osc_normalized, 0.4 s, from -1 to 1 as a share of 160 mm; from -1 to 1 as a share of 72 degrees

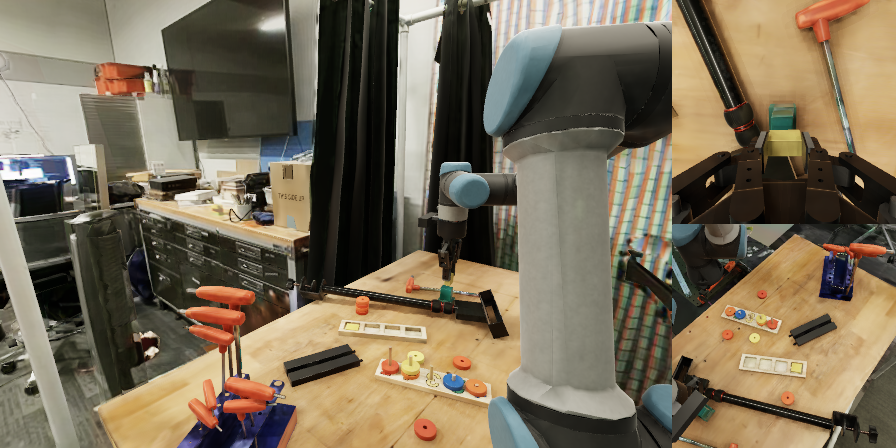R 466 -369 106, 0 0 -100, 14 -99 0, 29. Camera 84 462 465, 68 -69 -24, -71 -70 -2

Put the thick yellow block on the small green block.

[-0.005, 0.001, -0.016, 0.000, 0.000, 0.000, 0.99]
